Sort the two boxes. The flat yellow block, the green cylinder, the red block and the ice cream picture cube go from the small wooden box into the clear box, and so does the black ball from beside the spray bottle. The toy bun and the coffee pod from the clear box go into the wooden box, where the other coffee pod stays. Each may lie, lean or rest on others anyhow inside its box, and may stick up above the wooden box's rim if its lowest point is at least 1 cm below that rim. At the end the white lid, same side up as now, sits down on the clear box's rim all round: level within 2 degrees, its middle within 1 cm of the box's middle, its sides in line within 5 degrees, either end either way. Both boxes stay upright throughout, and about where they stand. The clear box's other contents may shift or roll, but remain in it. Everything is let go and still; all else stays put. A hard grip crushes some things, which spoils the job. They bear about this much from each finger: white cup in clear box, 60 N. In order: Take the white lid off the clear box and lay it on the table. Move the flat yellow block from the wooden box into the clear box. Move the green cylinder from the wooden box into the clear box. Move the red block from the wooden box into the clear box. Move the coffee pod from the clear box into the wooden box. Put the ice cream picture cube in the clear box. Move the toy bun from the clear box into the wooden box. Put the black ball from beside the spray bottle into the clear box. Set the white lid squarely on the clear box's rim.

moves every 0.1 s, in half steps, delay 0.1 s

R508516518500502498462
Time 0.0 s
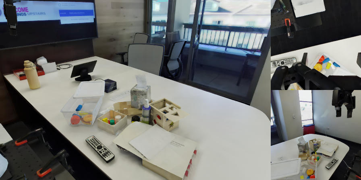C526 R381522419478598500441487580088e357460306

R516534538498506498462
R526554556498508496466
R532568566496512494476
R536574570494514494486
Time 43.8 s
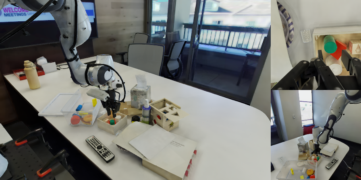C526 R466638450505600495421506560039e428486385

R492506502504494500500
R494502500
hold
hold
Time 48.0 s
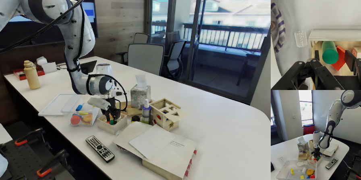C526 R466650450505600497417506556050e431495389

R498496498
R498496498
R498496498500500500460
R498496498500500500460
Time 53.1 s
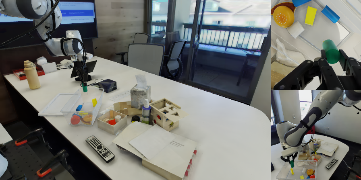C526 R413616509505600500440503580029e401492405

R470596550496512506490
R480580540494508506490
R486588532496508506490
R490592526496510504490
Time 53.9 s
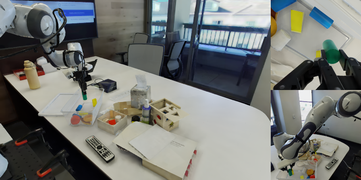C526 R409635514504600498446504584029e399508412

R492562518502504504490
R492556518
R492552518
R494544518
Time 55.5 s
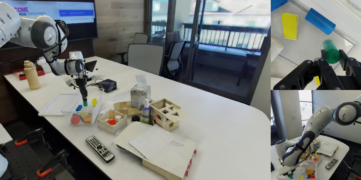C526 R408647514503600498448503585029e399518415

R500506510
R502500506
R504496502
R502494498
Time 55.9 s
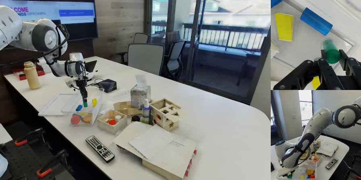C526 R407649515503600499449502586029e398521416

R502496496
R500496494
R500498494
R500498494
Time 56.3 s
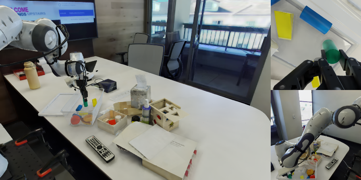C526 R407649516503600499448502585029e398521416

R500498494
R500498494
R500498494
R500484490498500502525
R498470486498500502525
R504436480498502500525
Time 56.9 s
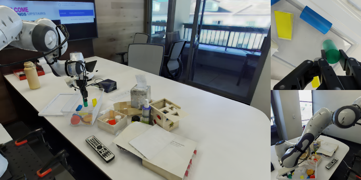C526 R407649516503600499448502585033e398520415

R508404474498504498516
R532390450498506498507
R554388426498508496500
R568416406496508496500
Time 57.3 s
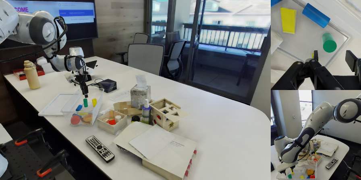C526 R410639516504600501448501586054e399512414

R572442398498508498500
R568466400
R562480404502504498500
R558486410
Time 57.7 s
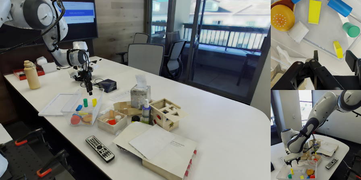C526 R422630504505600498452504588054e403499408

R556486414504502498500
R536486436
R536484438
R540482436504502498500
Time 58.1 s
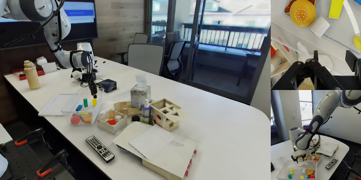C526 R432630494506600498454504589054e407493404

R550482430
R538484444
R542484442504500498500
R544484440506500498500
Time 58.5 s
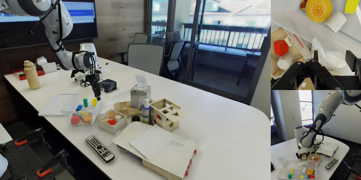C526 R440630485506600498456505589054e409490400

R552484432506502496500
R538484446
R540484444
R542484442
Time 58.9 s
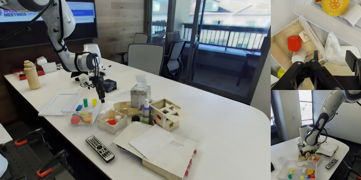C526 R448629477507600498458505590054e412486397

R552486436504500496500
R538486450
R542496448506500496500
R544506448506500496500
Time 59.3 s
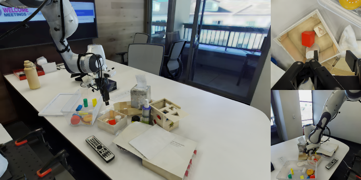C526 R456629469508600498459505591054e415484393

R550514444506500496500
R536510456
R526522470
R514532482504498496500
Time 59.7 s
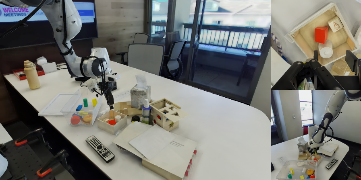C526 R463631462509600499461505592054e417484392

R508540488
R508544492
R508542496504498496500
R506532500504498496500
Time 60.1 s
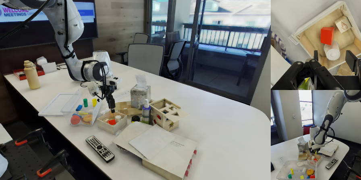C526 R466635458509600499462504592054e419486392

R504526504504498496500
R502522508504498496500
R500522510504498496500
R500524510504498496500
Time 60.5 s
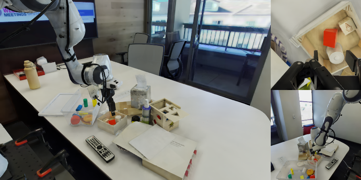C526 R466638457509600499462504592054e420488393

R500528508504498496500
R500526510504498496500
R500520512504498496500
R500514514504498496500
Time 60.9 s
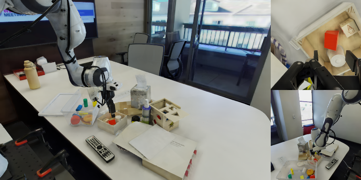C526 R466641456509600499462504593054e420489394

R502508514504498496500
R502506516504498496500
R502506512
R502506508
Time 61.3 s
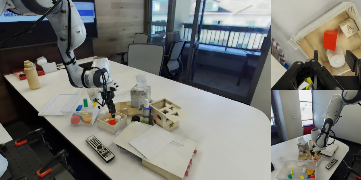C526 R466642457510600500461504592054e420490394

R500506506
R500502504
hold
hold
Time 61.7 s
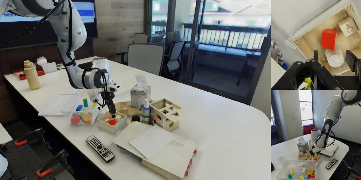C526 R466643458511599501461503592054e421491394

hold
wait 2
R498510500498502500505
R498522502498504500505
R498532502
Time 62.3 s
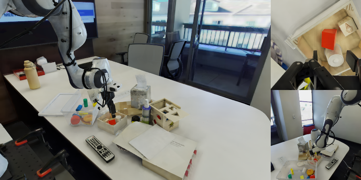C526 R466643458511599501462503592057e421491395

R500540502
R504544500
R506544502
R508544502
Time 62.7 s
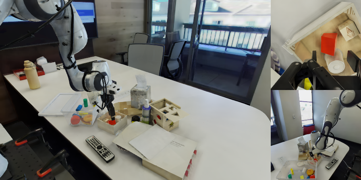C526 R465648458511599500463504593059e421495397

R508542502
R506530504
R506528504
R506524504
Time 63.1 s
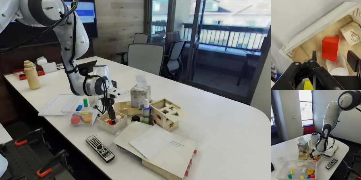C526 R465653458510599500463504593059e422499399

R506524502
R506518502
R506518500
R506518500
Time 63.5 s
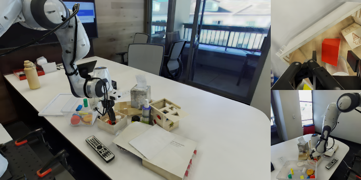C526 R465656458510599500463504593059e422501400

R504520500
R504520500
R504514500
R506510500
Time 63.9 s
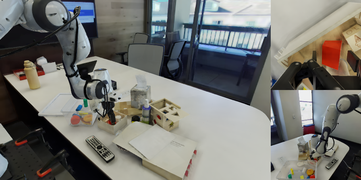C526 R465658458510599500463504593059e423503400

R506504500
R506502500
R506502500
R504502500
R504502500
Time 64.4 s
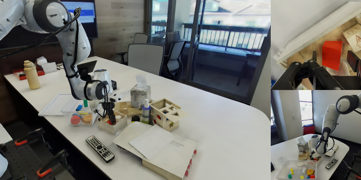C526 R465659458511599500463504593059e423504400

hold
hold
hold
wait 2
R498500500500502502460
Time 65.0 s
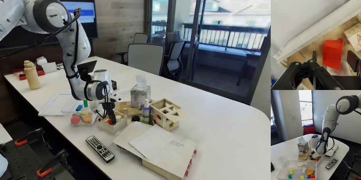C526 R466659458511599500463504593059e423504401

R498500500500502502460
R498500500500500502460
R498500500500500502460
R498500500500498500464
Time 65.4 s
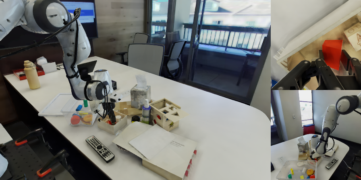C526 R466659458511599500464504593036e423504401

R498500500500498500465
R498500500500498500465
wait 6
R492478492
R486454484500500500490
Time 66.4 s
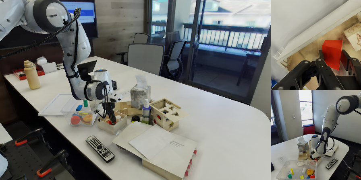C526 R466659458511599500463504593036e422504401

R486412480500512500490
R488370478500522500490
R486334484500536500490
R484362478498530500490
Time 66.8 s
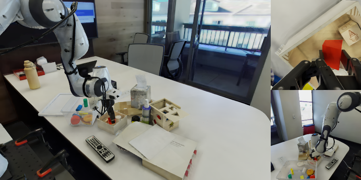C526 R465652459511599502467502594036e421498399

R476356478496536500490
R452370496496544500490
R432374518496552500490
R418402534496548500490
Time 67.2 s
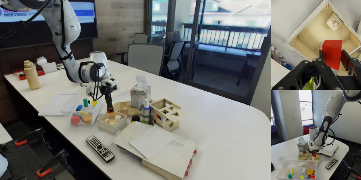C526 R464635461512599502480500598036e415486395

R414430540496544500490
R420456540496540500490
R450474522496530500490
R458484526496528498490
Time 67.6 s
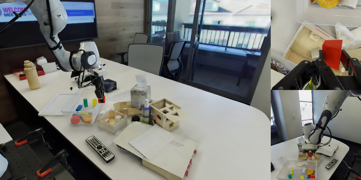C526 R449624471512599500500500600036e404480395

R458488532496530498490
R450490544496532498490
R458494538496526498490
R454498542496526498490
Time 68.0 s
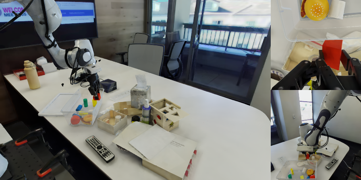C526 R442623476513599500510499600036e399480397

R454500544496530498490
R450500552496532498490
R462500542496526498490
R460502546496528498490
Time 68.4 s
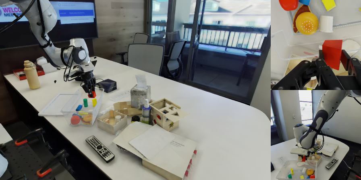C526 R432623484513599499519499598036e394483400

R458504548496530498490
R452506556496532498490
R464504546496528498490
R464518548496530496490
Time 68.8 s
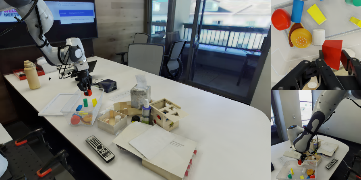C526 R422623492512599498531498595036e389487404

R466532548496534496490
R468540548496534496490
R472558544498536496490
R478572538498538496490
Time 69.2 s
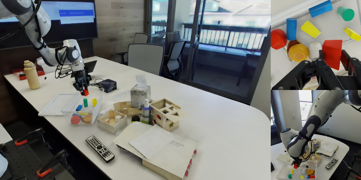C526 R414627499512599496542498591036e386493408

R492560526496532496490
R502568518496530496490
R508572514498530496490
R512556510498526498490
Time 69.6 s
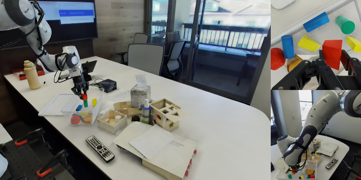C526 R410638503513599495553498585035e383503413

R512556506498524498490
R512550506498522496490
R512542506500520496490
R512538506500516496490
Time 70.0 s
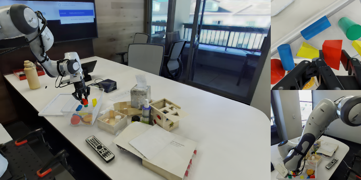C526 R410647502512599493560498580035e383510415

R510532508500512498490
R512528510500510498490
R512520510502510498490
R512516508502508498490
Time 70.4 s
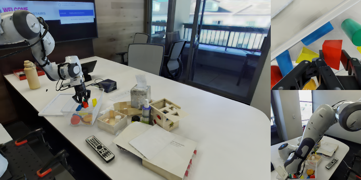C526 R410652502512599492562499579035e383514416

R512516506502508498490
R512516506502508498490
R512516506502508498490
R512514506502508498490
